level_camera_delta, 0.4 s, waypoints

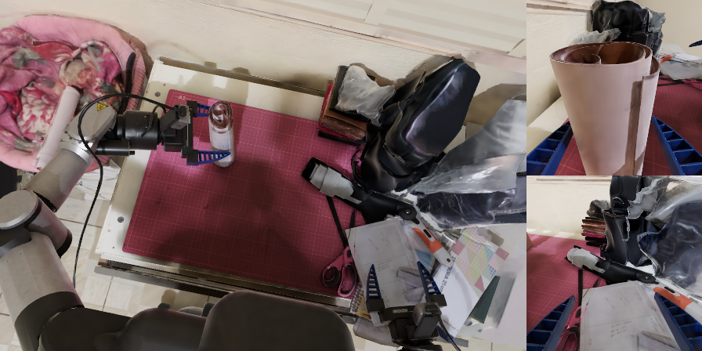R 366 864 28, -6 28 96, 100 -2 7, 102. L -27 873 341, 98 20 5, 6 -7 -100, 94. Camera 980, 7 96 27, 100 -8 0

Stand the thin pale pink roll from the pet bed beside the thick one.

L421485496500500500499
